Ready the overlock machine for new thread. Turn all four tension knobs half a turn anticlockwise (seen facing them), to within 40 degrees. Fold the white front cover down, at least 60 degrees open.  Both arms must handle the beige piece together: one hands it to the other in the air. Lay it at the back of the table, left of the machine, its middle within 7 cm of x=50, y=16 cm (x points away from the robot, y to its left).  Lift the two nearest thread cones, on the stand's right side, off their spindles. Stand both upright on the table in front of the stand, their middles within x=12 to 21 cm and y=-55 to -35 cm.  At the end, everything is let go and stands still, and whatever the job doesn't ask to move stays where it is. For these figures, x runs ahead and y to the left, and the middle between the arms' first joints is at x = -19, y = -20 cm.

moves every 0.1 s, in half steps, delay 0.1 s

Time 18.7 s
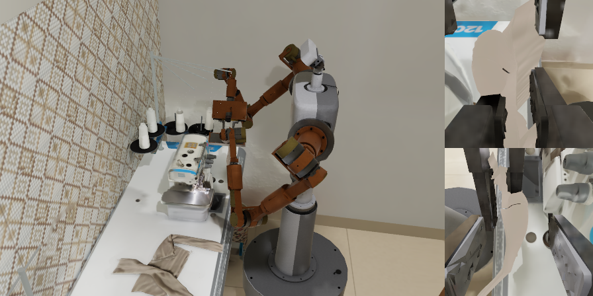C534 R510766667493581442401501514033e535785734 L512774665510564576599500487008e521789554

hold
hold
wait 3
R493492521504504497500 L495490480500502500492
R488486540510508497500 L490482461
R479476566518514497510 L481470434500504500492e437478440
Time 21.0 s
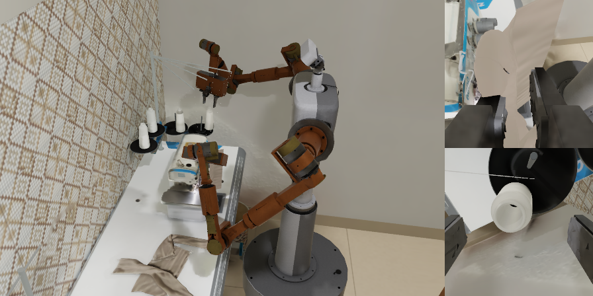C534 R487759729489599497416492554053e517755775 L493752602522564573596501470008e499777512

hold
hold
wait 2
R498514500 L482500490500492500492
R498530498 L463502479500482500492
R500534500 L441504466500470500492
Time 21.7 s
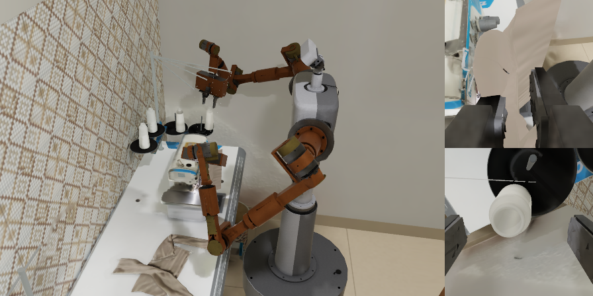C534 R486760729488599496416492554053e517756775 L493752601521564574596501472008e499777511

R500532500 L425504458500462500492
R500532500 L408506450500454500492
R500534502e521512519 L395508446500446500492
R500532502e521510519 L397510458500446500492
R500530502 L399512474500448500492e512514514
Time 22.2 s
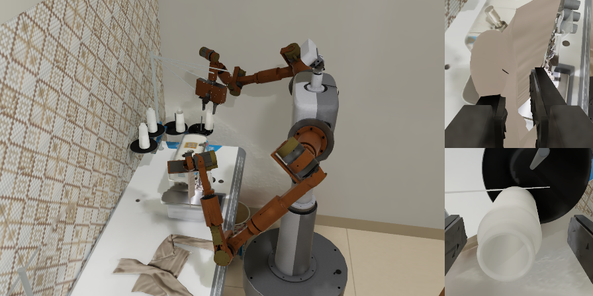C534 R486769729488599496417492554053e523760779 L470753589491564576599500511008e504779501

R500518500500500500489 L406514491500442498492e507518537
R502506500500500500489 L411514502500436500492
R500500500500500500483 L413516516500438502492
R500500500500500500485 L413518527500438500492
R500500500500500500492 L413520530500438500492
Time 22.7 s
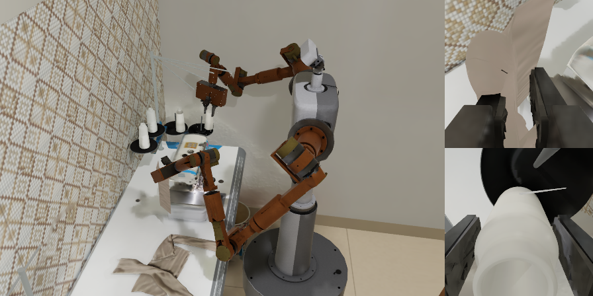C534 R486773729488599496417492555036e525762780 L443757586451564559577500564008e507783510

R500500500500500500492 L416518534500438500492
R500480500500500500492 L425524541498448500492e492498600
R500462500 L432528548498456502492e495494590
R498442500 L441536557500468500492
R500428500 L448540562500480500492
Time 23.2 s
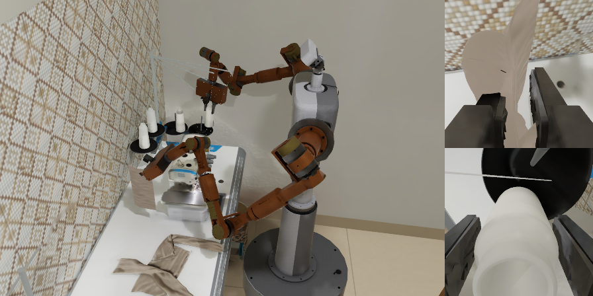C534 R487769729488599497417492554036e523760779 L421764595428565524532500595008e504783534

R498426498 L456540559500482500492
R498428498 L461538556500484500492e483480535
R500444498 L470528545500488500492e478478517
R500458498e478462503 L478518529498490502492
R500478500e489474510 L490508516
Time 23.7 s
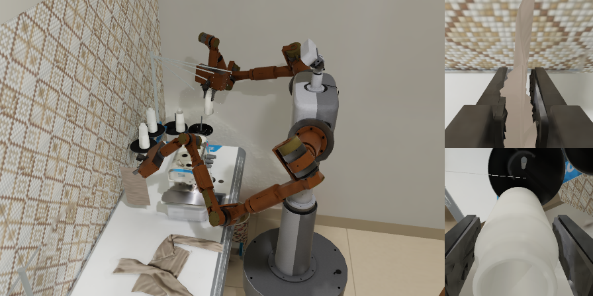C534 R486750729488599497417492554036e512749774 L409775611425565511515500599008e501778545

R498494502 L499502504
hold
hold
hold
hold
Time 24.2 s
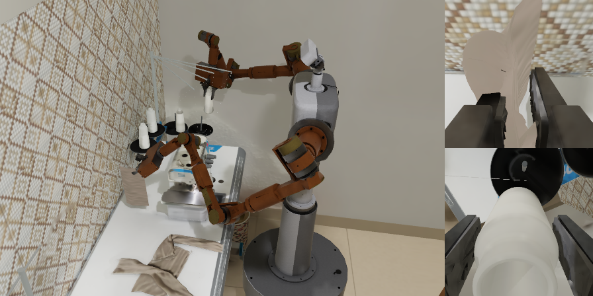C534 R486749729488599497416492554036e511746774 L409776612424565510513501599008e501778546

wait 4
R513508480500496500490 L498510486
R527516462500492500490 L496520470
R544528439500484500490 L494528456
R556536421500480500490e497528452 L493532450e504512441
R553554418500484500490e504536457 L492532445504500497492e505512435
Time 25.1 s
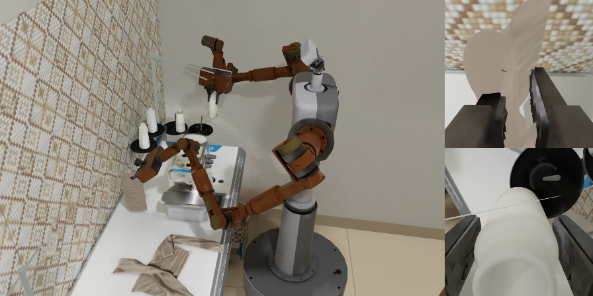C534 R492752722488599496414492550035e510750769 L408779608424564510513501599008e502780542

R545570421500488500490 L491528437506500497492
R533588431500498500490 L490528429508500499492
R520600443500506500490 L489528423510500499492
R513604450500508498490 L491534422512500498492
R511606450500510498490 L491538424512500498492
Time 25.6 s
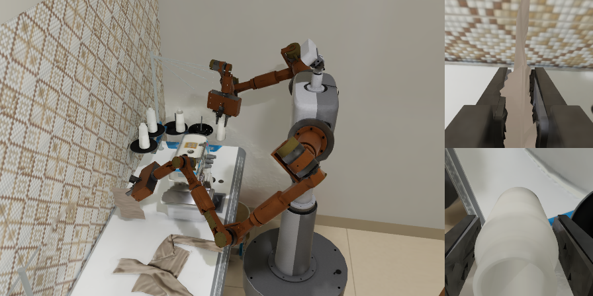C534 R502772702488599495411491544035e516763760 L405786590425564515514494599008e506784525

R512602454500510500490 L492542426512500496492
R510596458500508500490 L492546430514500498492
R507584475e548546497 L493552434514500498492
R505572491e545538506 L493556436514500496492
R504552497 L494556442512500496492e542514468
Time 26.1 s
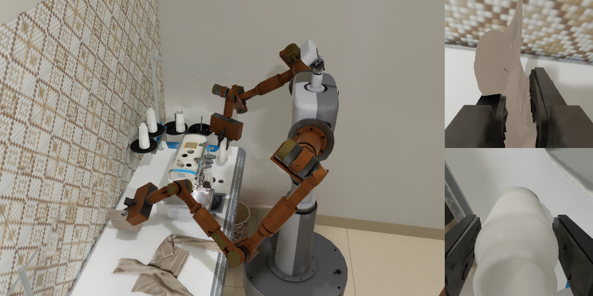C534 R504799691488599496414491550035e528777759 L403797572426563524514480597008e517789508

R500536500 L495558448510498499492e541514476
R500528500 L496562458510498499492
R500522502 L496564460510500499492
R500510500500500500514 L497556464508500499492
R500502500500500500507 L497552468506500497492
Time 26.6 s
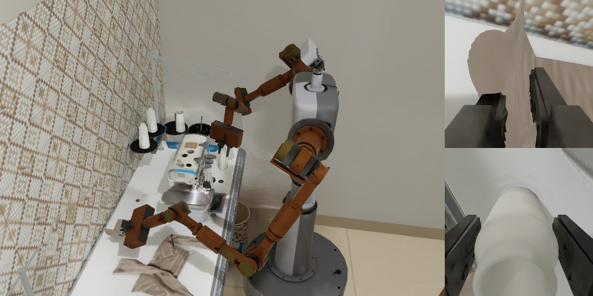C534 R505809690488599496414492550040e534781761 L401815558427561530513469594008e527791499

R500500500500500500511 L497538476506500497492
R500500500500500500512 L499530482
L501516490502500500514
L500506498500500500510
L500500500
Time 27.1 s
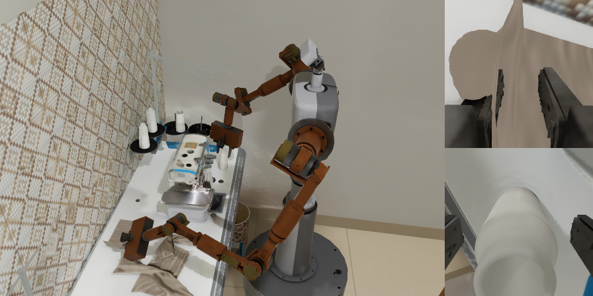C534 R505809690488599496414492550056e534781761 L400823553427561532513466593018e530791496

hold
hold
hold
hold
R500474500 L500500500500500500517
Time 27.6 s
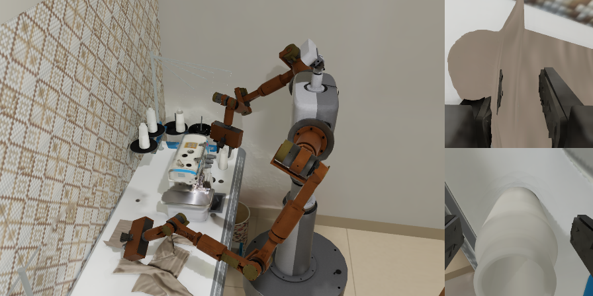C534 R505809690488599496414492550056e534781761 L400823553427561532513466593018e530791496

R500450500 L500500500500500500517
R497422505
R497400510
R492394527494502499500 L515482492
R488396544492504497500e467466497 L529464488
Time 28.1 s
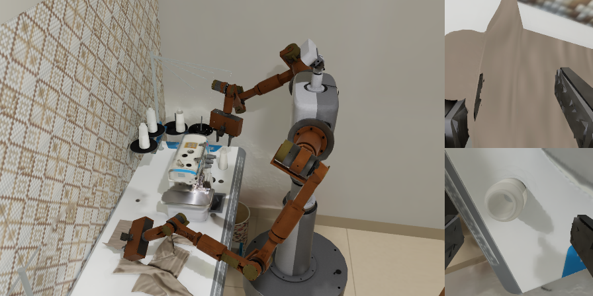C534 R504794692489599497414492551056e527776757 L400823553427561532513466593035e530791496

R487396552492504499500e465462499 L538452486
R487396550492502499500 L547444487
R477402552492504497500 L558436498485500494500e506502499
R469404553492504497500 L566430511470498490500e476498518
R440432549494526499500e470440543 L570420526466498489500
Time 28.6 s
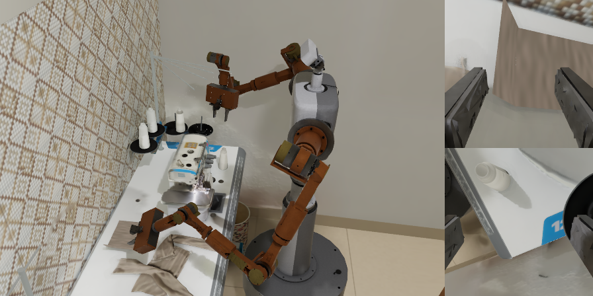C534 R500763706491599488416499554056e516763758 L414807550429566526511474596035e533791493

R413458543494548499500e481448549 L577422531462498487500
R399480541495554497500 L579430543464504491500
R392494536497554496500 L583442555465508495500
R390498536497554496500 L584460565468514501500e465498566
R390496534496554499500 L583472573472522502500e483506567
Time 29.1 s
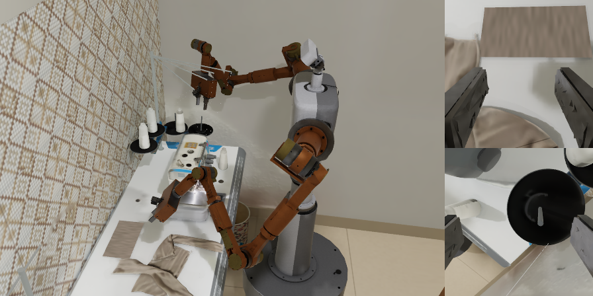C534 R478755716489599487443504582056e511752766 L434791559436577504511504599035e518788502

R396498533498552498500 L588482576472522502500
R399502530497550496500 L586484579472522504500
R430514518498530498500e491498477 L586488577474522502500
R459526510500510500500e501516478 L587490572474522502500
R482520503 L582492563460530514500e497498565
